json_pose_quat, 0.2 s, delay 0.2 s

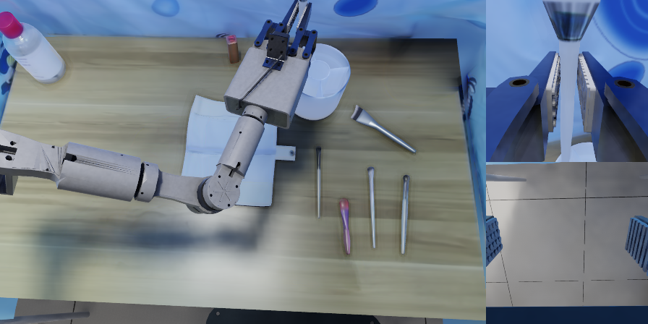R 394 -415 131, -1 2 -100, 100 -3 -1, 81. L 668 52 252, 95 -31 -9, -30 -95 7, 12. Camera 235 92 768, 33 7 -94, 6 -100 -5
{"right": {"position": [0.394, -0.415, 0.131], "rotation": [0.012, -0.716, -0.698, -0.005], "gripper": 0.081}, "left": {"position": [0.668, 0.052, 0.252], "rotation": [0.130, 0.732, -0.089, 0.663], "gripper": 0.012}}

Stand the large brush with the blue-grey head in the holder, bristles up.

{"left": {"position": [0.671, 0.051, 0.230], "rotation": [0.134, 0.741, -0.086, 0.653], "gripper": 0.000}}
